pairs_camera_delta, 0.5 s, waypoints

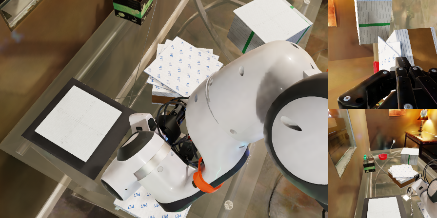R 78 -23 814, 56 -58 59, -20 60 78, 4. Camera 801, 6 -45 -89

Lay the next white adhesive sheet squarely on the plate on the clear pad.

position x=+3 y=-9 z=-20 rotation rx=-0.7 ry=-0.5 rz=+0.0 grip=-4
